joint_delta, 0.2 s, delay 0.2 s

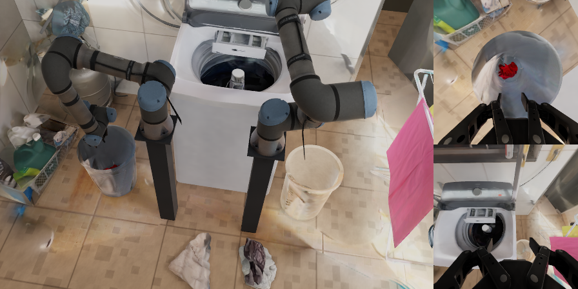R joints -72 -55 -112 -77 82 15, 382 -305 1268, 46 1 -89, 1 -100 0, 88. L joints -1 -169 -116 11 89 38, 142 649 452, 2 -6 -100, 77 -63 5, 50. Camera -1080 -152 2264, 59 7 -80, 15 -99 3

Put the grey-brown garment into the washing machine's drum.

R308411382597570515501 L500499500500500500499
